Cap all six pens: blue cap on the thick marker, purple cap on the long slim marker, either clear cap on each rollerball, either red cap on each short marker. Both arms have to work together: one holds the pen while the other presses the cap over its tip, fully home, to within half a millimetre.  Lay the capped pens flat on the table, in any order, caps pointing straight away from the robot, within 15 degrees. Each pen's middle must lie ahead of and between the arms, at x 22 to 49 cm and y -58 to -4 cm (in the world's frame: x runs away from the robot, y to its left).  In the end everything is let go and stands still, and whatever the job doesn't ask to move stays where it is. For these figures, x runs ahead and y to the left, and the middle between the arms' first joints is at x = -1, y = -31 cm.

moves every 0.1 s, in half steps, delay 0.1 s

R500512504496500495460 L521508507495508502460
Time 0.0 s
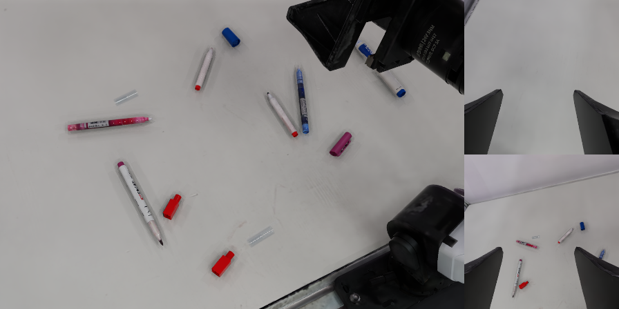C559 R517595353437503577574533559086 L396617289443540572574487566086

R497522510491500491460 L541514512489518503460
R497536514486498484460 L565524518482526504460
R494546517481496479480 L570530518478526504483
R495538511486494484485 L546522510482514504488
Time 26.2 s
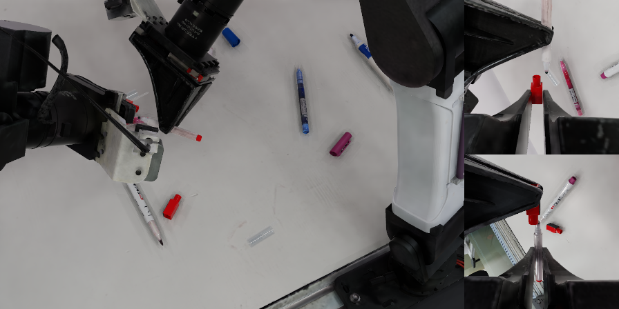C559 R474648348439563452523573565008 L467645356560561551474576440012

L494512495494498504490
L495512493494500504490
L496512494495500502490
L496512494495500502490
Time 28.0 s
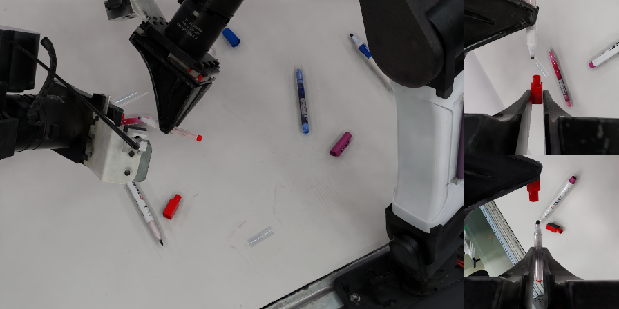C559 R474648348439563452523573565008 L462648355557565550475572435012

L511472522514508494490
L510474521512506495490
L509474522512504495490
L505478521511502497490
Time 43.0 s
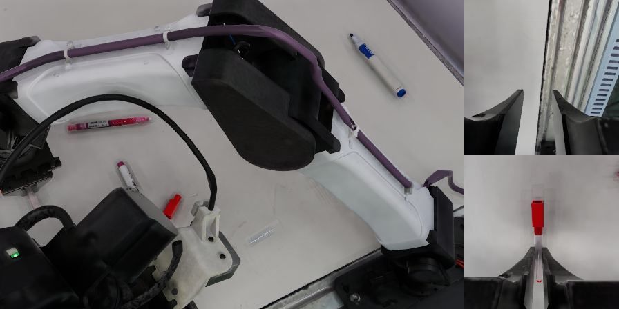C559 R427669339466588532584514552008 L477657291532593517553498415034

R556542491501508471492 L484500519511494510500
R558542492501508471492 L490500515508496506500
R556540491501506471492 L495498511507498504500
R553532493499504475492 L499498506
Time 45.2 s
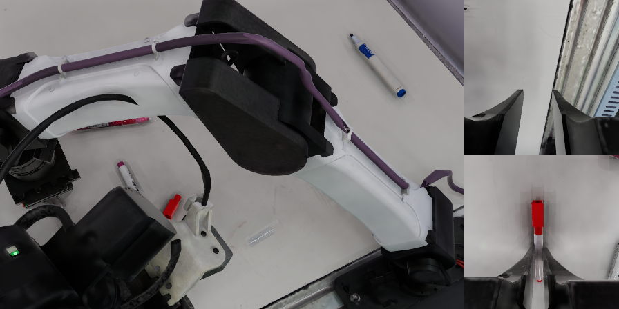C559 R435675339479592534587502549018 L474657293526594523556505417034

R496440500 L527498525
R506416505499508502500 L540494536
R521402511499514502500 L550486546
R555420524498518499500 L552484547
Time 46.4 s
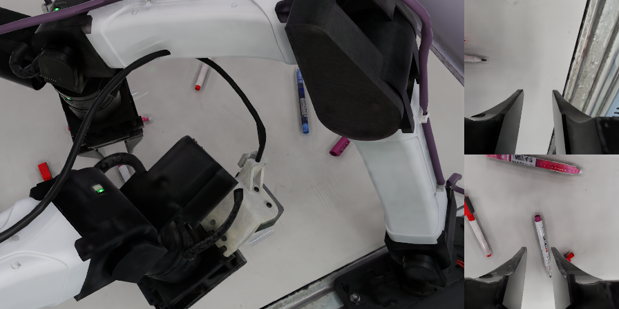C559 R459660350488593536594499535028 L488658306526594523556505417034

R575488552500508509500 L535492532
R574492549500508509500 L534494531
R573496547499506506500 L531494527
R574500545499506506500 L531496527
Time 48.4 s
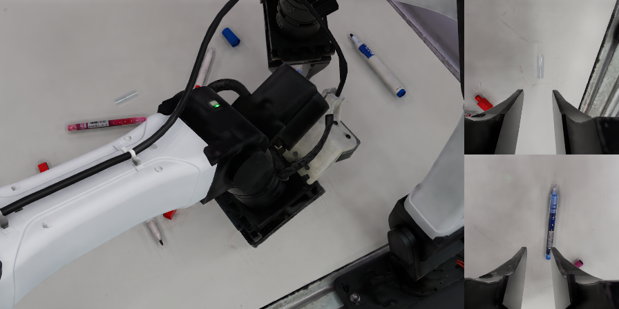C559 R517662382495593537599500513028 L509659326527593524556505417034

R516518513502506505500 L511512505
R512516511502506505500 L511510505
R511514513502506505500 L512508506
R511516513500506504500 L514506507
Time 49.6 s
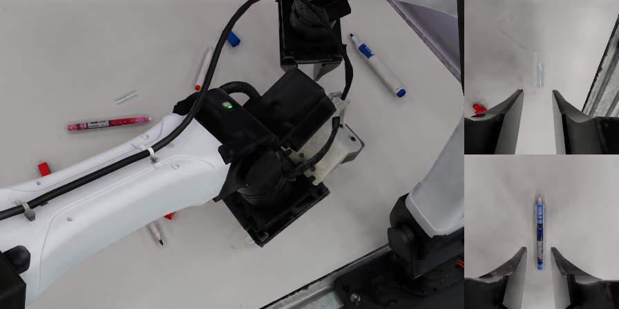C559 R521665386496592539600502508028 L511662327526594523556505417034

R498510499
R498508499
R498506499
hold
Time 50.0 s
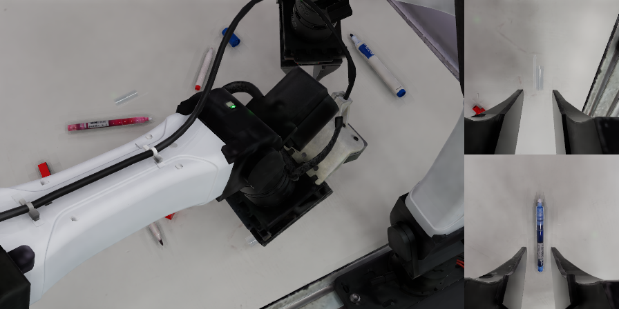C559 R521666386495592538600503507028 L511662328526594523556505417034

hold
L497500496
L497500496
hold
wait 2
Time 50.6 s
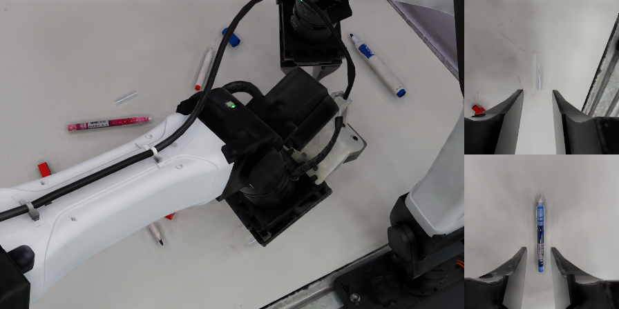C559 R521666385494592538600503507028 L511662327526594523556505417034

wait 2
R503516499 L497516496500502500500
R504530500 L496530495500504500500
R505532498 L494534495
R503530504 L494540495
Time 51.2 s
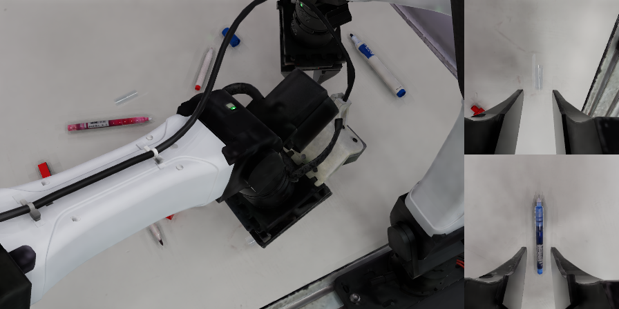C559 R522669385495593537600502507028 L511663327525594522556505417034

R498520508 L498536499
R496518512 L504532502502504496500
R497512510 L504528502502504496500
R498512508 L502528501
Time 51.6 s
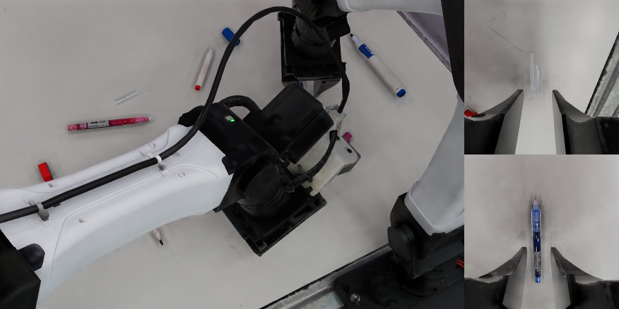C559 R522673384495593537600502507028 L510667326525594522556505417034

R496512507 L500532500
R497512505 L498532499
R497512505 L500532500
R497512505 L498534499
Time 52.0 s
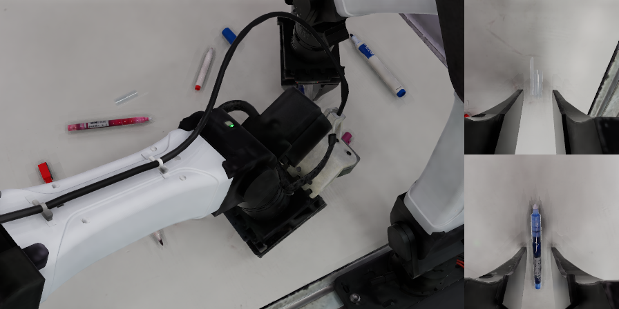C559 R522675385495593537600502507028 L510669327526594523556505417034

R497506505 L498530499
R498506504 L497528496
R499506502 L499522497
R499506502 L496520498
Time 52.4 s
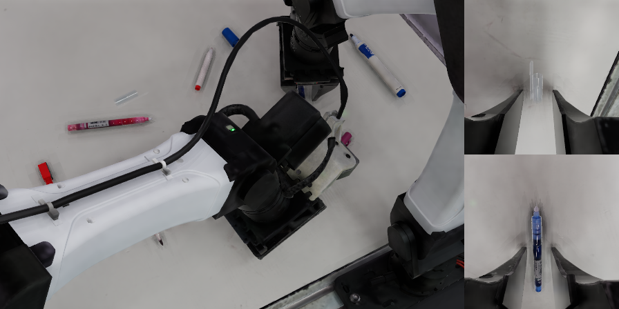C559 R522676385495593538600503507028 L510670327526594523556505417034

R499506502 L497520496
R499506502 L497520496
R499506502 L497516496
R500506500 L500510500
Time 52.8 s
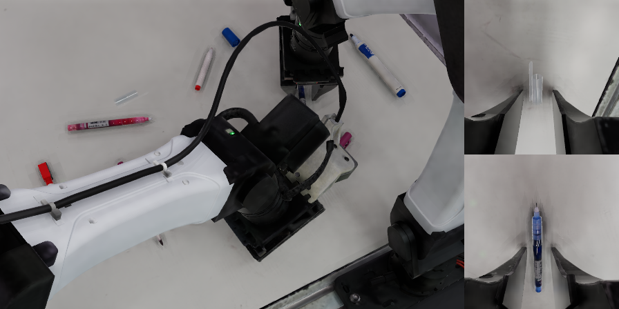C559 R522676385495592538600503507028 L510672326526594523556505417034

R500506500 L500504500
R500506500 L498504499
R500506500 L499504497
R500506500 L497504496
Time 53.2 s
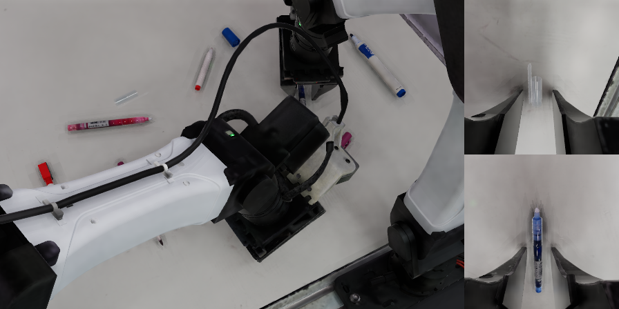C559 R522676385495592538600503507028 L511672326527594523554505416034

R501506498 L497504496
R501506498 L496506498
R501506498 L496504498
R501506498 L497504496
R501506498 L497504496
R501506498 L497504496
R500502500500500500471 L498500499500500500465
R501496503500500500471 L500496500500500500465
R500496500500500500482 L499496502500500500478
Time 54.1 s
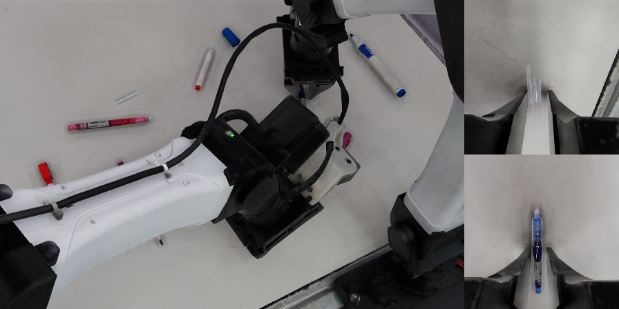C559 R522676386495592539600502508013 L511672326528593522554503416018

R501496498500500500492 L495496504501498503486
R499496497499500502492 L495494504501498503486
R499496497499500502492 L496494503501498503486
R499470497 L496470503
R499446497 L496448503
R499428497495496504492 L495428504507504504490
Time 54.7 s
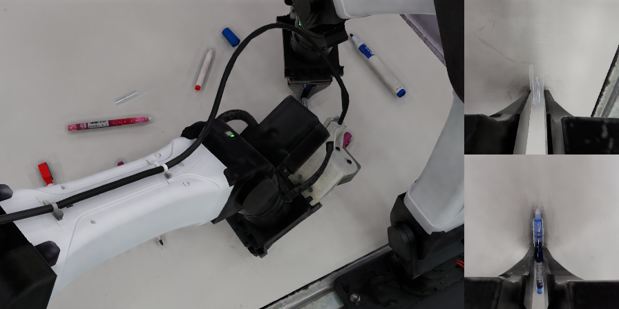C559 R522676386495592538600502508009 L511672326528594521554503416014

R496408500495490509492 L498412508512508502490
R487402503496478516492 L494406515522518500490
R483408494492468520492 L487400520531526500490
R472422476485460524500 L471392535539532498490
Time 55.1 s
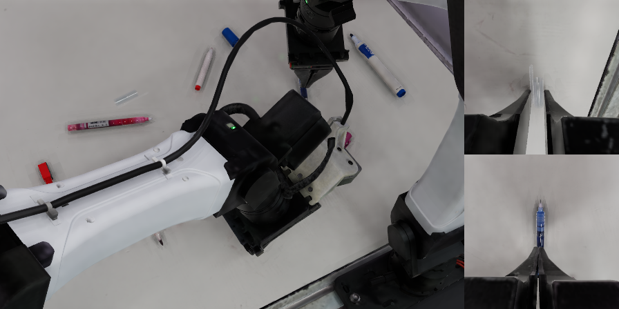C559 R522668386490593535599506512000 L510669325526594520549505413014

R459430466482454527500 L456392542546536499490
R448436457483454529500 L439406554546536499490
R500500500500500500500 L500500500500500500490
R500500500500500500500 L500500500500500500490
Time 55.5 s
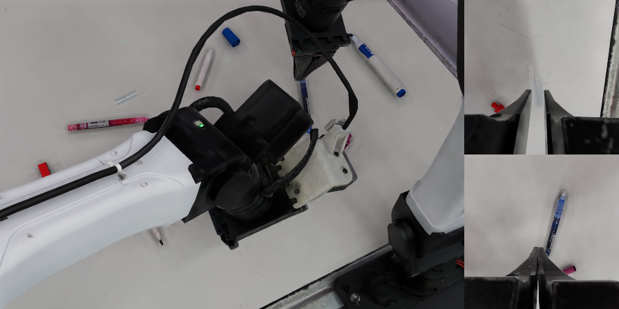C559 R518662382476594525595517527000 L505661326529592527534516407014

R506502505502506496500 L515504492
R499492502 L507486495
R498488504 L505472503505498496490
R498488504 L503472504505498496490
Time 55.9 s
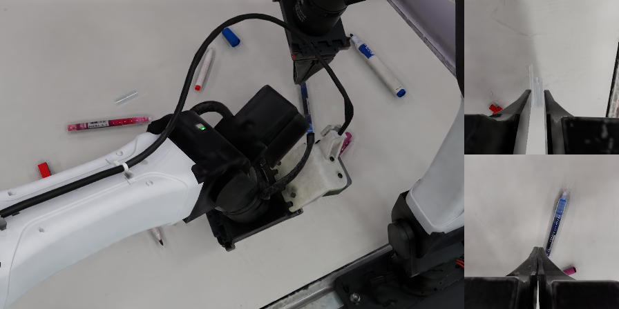C559 R518663382477594525595516527000 L504665326527593525534515407014

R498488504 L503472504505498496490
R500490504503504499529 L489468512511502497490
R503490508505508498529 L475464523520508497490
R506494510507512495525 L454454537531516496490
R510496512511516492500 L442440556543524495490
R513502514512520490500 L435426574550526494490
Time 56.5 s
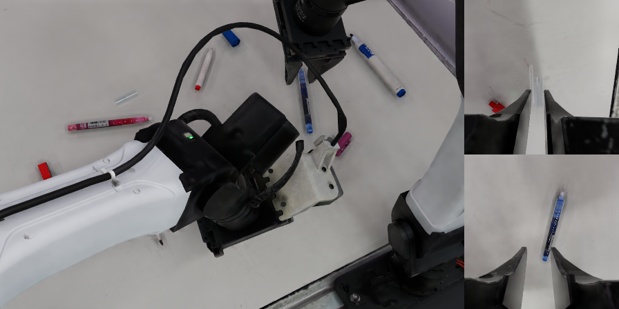C559 R519663383479594526596515525028 L500665325528592526529518406014

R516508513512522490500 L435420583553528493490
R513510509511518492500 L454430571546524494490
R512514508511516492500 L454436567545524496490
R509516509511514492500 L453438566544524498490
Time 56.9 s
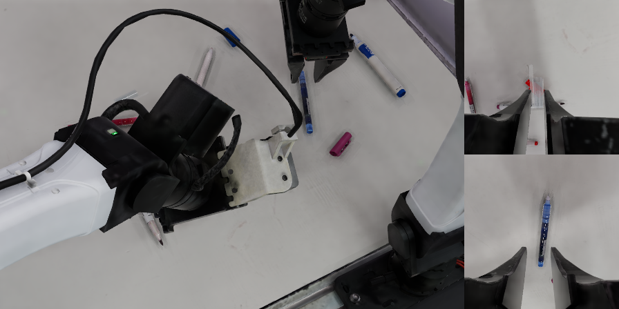C559 R521665385485594530598510517029 L490658333533586539519534408014

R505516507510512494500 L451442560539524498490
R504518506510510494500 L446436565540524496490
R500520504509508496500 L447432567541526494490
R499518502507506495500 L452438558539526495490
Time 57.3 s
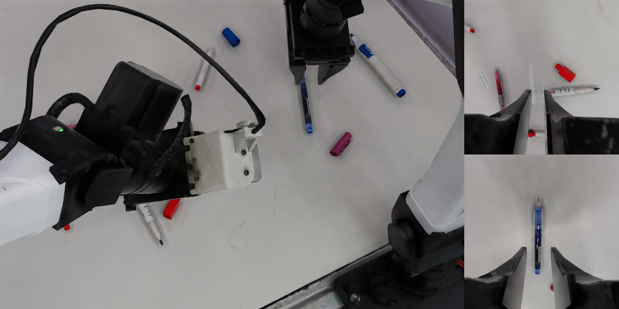C559 R523668386490593534599507511029 L480654339536580548511547413014

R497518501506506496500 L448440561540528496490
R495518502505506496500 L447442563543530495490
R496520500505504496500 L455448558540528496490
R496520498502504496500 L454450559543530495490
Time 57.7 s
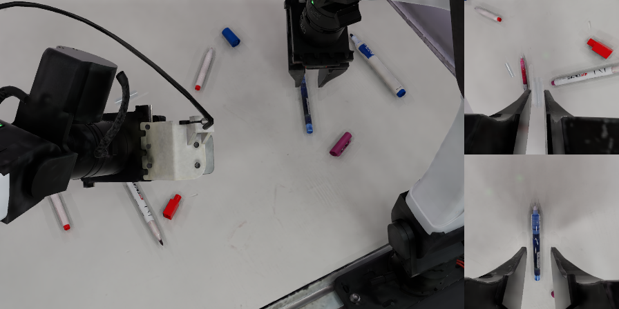C559 R524670387492593537599505509029 L470650346541573554503559419014

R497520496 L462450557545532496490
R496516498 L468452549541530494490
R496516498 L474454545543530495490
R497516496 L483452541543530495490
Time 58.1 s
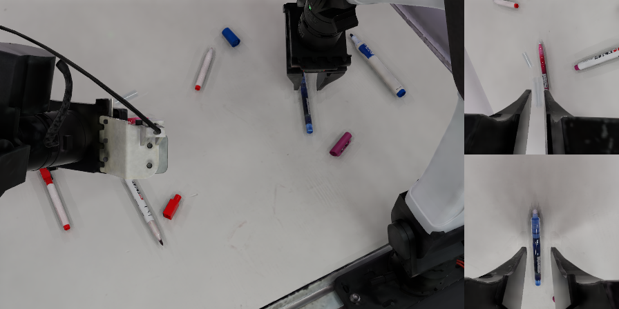C559 R523672387492593537600505508029 L461649352547566559495569427014

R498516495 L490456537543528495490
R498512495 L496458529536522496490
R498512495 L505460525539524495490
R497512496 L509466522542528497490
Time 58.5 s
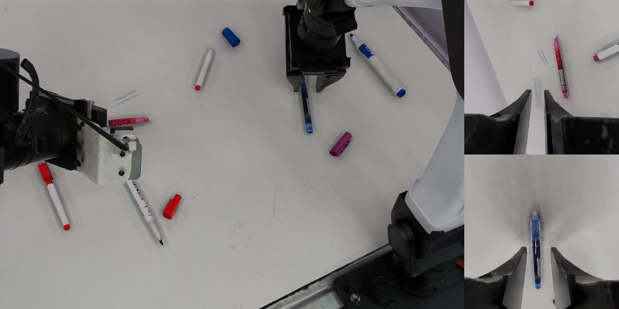C559 R523673387492593537600505508029 L457648355553557562489578438014

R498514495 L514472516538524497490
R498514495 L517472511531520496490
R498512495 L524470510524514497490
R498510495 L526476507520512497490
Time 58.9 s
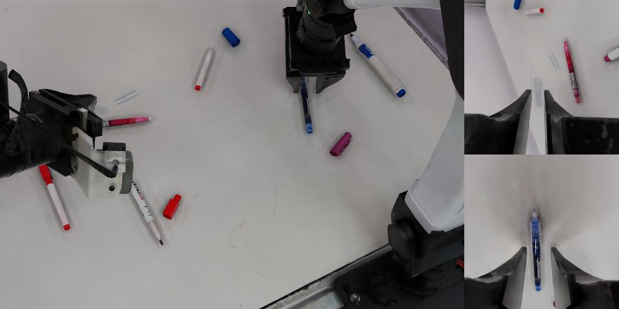C559 R523674387492593537600505508029 L458647356559549564484585450014

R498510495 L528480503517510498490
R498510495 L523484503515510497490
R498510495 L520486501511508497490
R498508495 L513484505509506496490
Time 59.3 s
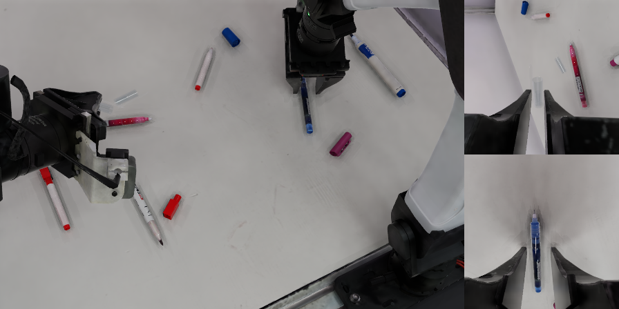C559 R523675387493592537600505508029 L460646356561545565483588455014

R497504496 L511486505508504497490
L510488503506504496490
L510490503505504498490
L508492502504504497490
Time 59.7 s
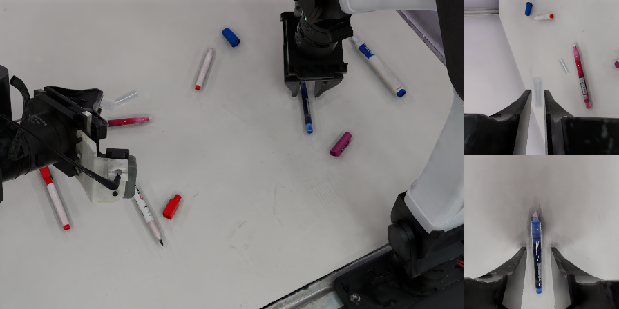C559 R523675387494593537600504507029 L460645356562544565483589457014

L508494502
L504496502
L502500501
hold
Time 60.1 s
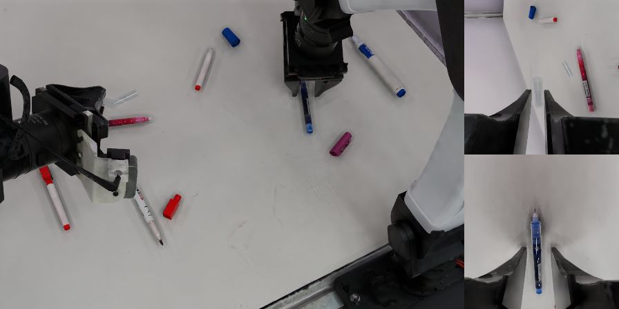C559 R523675387494592538600504507029 L461644356563542565483589459014

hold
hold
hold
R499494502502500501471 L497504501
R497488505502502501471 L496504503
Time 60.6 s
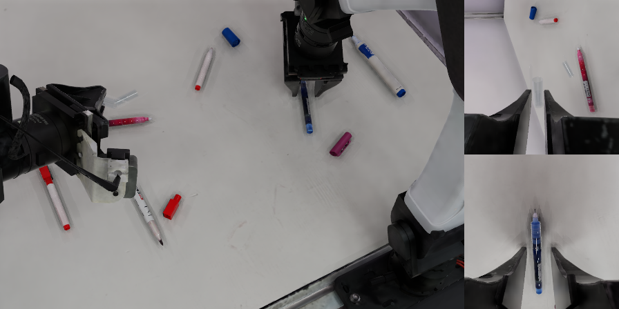C559 R523675387494592538600504507024 L461644356564542565483590459014

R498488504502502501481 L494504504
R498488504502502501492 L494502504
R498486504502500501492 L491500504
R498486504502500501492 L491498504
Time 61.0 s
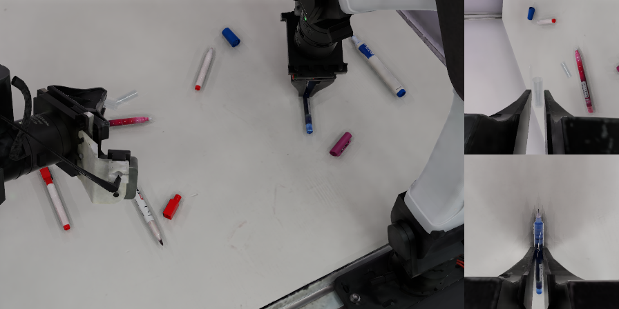C559 R523675387494592538600504507009 L461645356564542565483589458014

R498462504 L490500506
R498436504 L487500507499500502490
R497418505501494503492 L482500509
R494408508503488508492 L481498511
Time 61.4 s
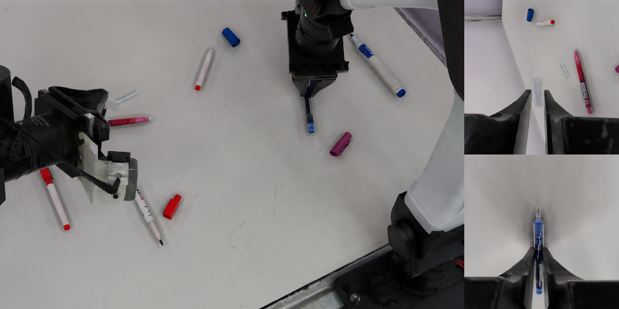C559 R523673386494593536600503507009 L461645356564542564483589458014

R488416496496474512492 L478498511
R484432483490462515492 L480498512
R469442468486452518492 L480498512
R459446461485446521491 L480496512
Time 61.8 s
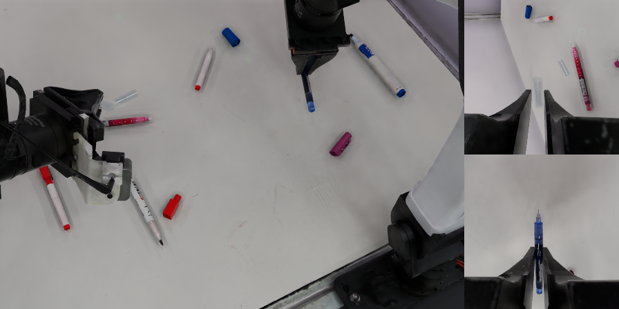C559 R520662386487593535598507516009 L459647357564543564482589458014

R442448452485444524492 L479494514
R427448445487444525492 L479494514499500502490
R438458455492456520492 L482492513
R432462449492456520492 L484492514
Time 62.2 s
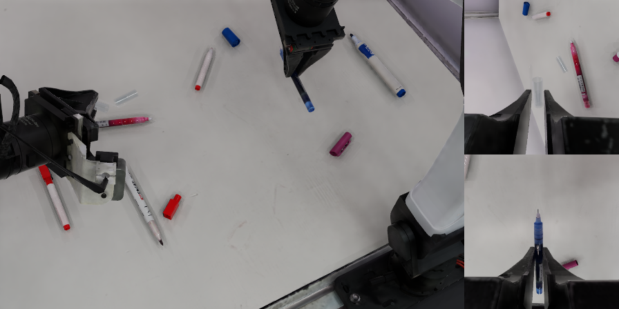C559 R514658380474594523592516535009 L457648357564543564482589458014

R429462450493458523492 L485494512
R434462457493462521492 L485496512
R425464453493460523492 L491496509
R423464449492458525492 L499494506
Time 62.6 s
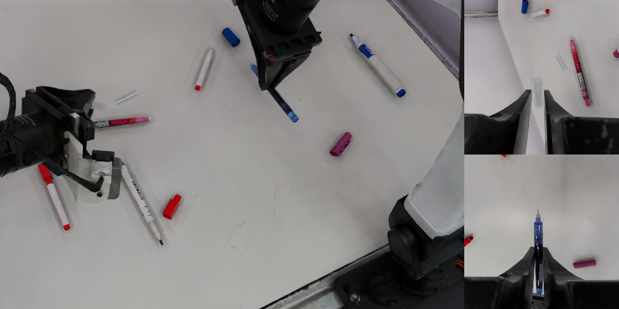C559 R505655372465593514584524549009 L456648358564544563481589458014

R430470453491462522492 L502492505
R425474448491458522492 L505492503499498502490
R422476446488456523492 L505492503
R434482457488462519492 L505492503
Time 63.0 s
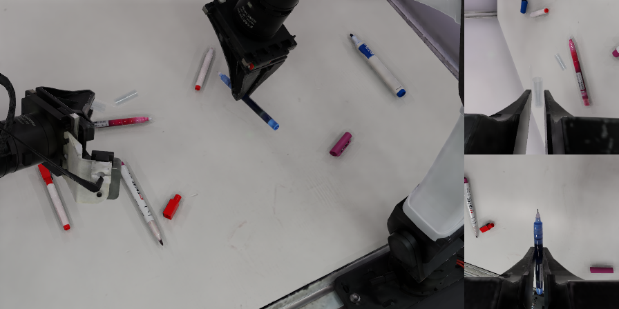C559 R496652364457590505572531562009 L457648358564544563481589458014

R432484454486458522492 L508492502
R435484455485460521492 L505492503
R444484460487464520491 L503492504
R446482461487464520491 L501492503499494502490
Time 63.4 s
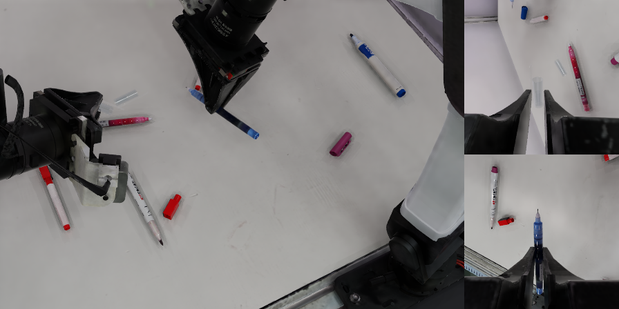C559 R487651358452587493559538571009 L459649357565544562480589458014

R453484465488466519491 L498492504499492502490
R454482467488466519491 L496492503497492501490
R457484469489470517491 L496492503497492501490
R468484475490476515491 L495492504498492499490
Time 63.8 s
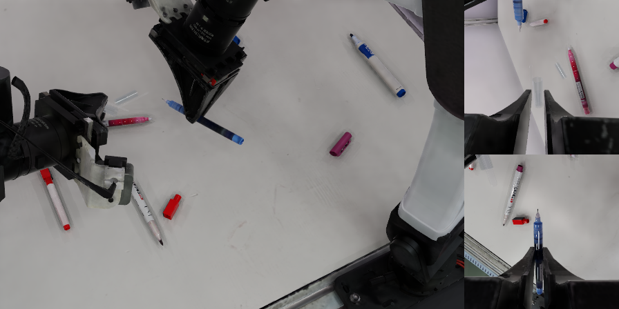C559 R482650353449585484548543576009 L460649357565544561479589458014

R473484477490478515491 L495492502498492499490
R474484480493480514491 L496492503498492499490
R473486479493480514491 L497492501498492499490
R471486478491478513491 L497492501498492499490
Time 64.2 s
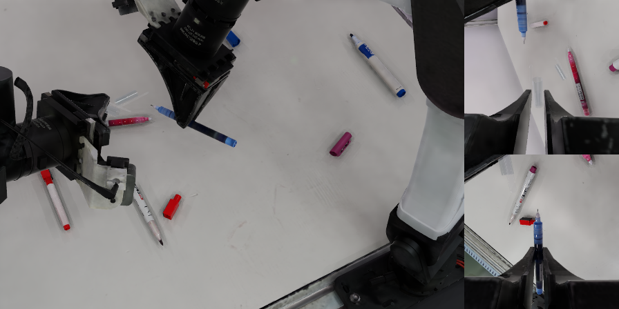C559 R479649351448583479542546578009 L461649356565544561479588458014

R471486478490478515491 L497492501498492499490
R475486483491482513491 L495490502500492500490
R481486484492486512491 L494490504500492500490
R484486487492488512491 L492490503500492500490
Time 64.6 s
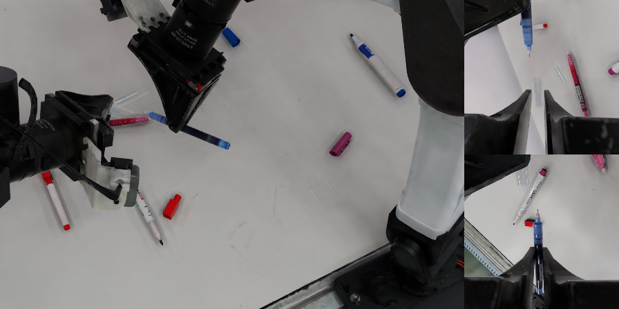C559 R477649349448582474536548580009 L462649356566545561479588458014

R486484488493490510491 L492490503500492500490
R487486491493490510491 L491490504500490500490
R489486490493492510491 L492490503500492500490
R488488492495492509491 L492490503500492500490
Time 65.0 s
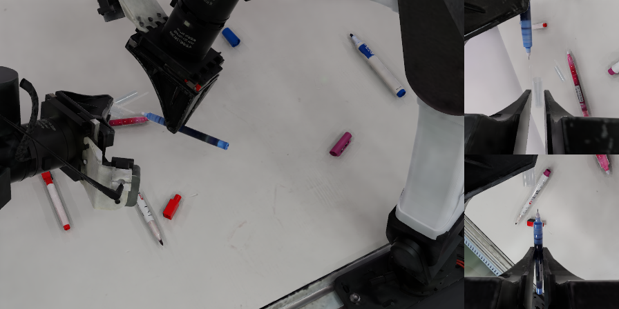C559 R476649349448581473534549580009 L462649356565545561479588458014

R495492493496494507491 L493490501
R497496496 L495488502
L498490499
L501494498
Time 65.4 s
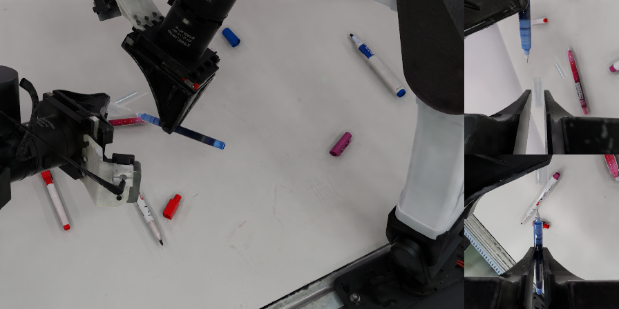C559 R475647347446578469529552580009 L461648357563545563480588457014

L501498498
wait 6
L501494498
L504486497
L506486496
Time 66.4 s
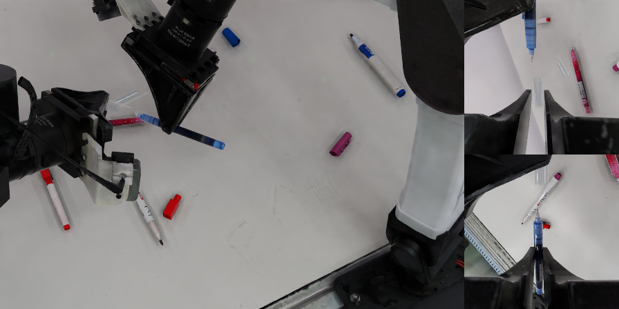C559 R475647347445578469529552580009 L461647357563545564480588457014

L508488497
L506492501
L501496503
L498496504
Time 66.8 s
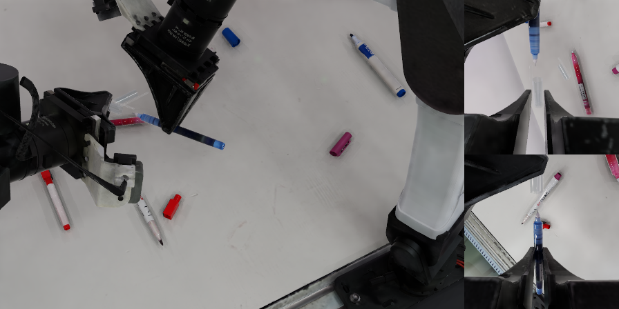C559 R475647347445578469529552580009 L462646356563545563480588458014

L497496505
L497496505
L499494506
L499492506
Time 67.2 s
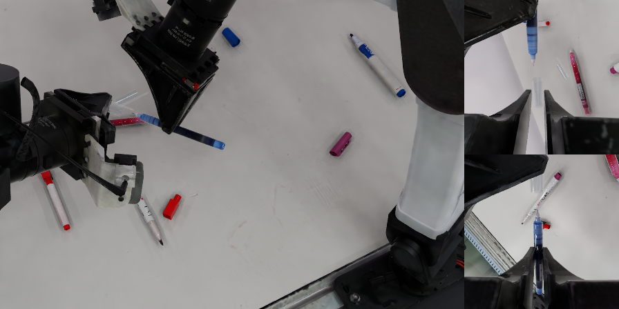C559 R475647347445578469529552580009 L462647356563546563480588457014

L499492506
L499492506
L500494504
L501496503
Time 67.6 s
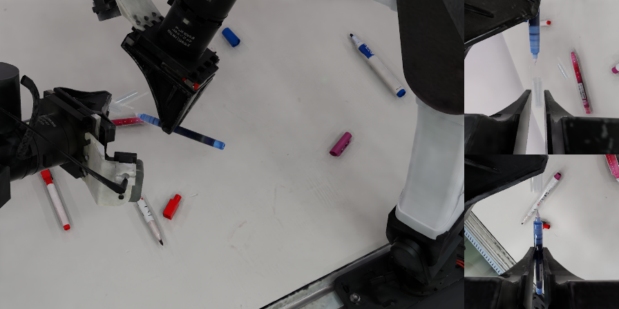C559 R475647347445578469529552580009 L462646356563545563480588457014

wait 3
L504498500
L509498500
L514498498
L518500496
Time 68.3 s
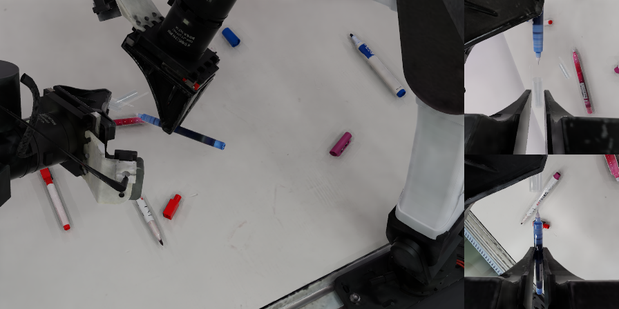C559 R475647347446578469529552580009 L463646356563545564480588457014

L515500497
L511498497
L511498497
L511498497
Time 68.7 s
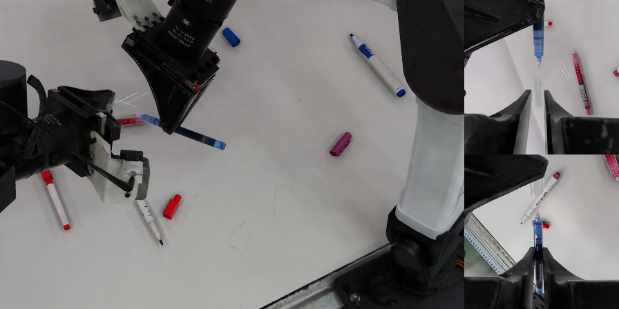C559 R476647347446578469529552580009 L463646356562546564480588456014

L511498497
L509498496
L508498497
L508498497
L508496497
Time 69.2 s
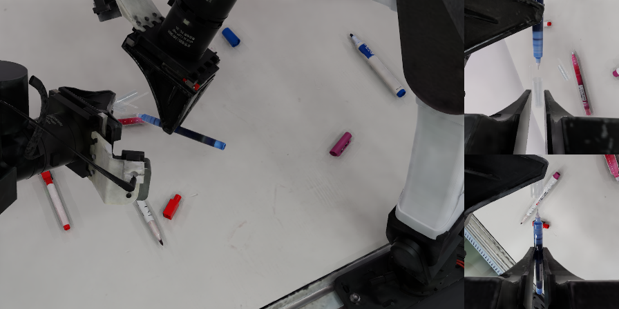C559 R476647347446578469529552580009 L464646356562546564480588456014

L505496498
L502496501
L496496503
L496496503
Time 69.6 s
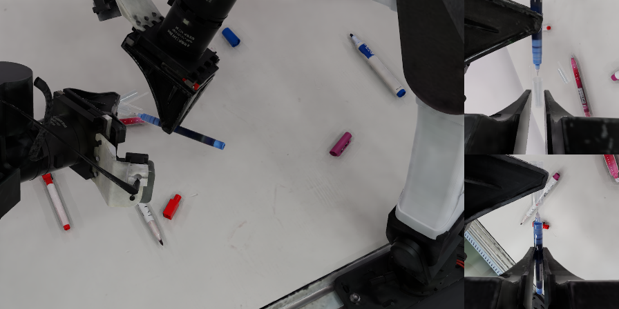C559 R475647347446578469529552580009 L465646355562546563480588456014

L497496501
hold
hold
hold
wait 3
